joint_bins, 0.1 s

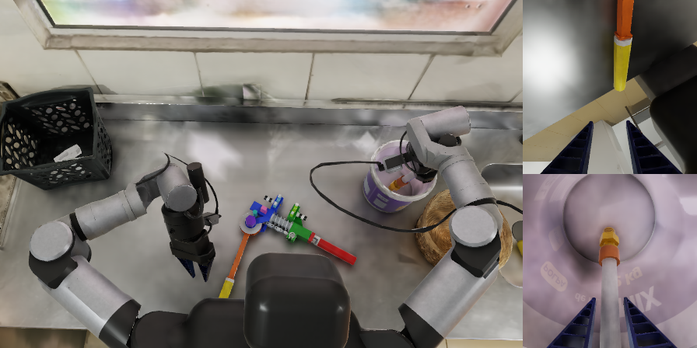R joints -103 -67 99 -59 77 -81 2, 490 -417 131, 3 -15 -99, 98 20 0, 32. L joints -72 74 -60 -116 124 95 54, 176 179 125, -54 -18 -83, -29 -88 38, 38. Camera 7 32 1181, 40 0 -92, 3 -100 1

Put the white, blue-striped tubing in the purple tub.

123 127 127 128 128 122 128 78 128 128 128 128 128 128 128 97
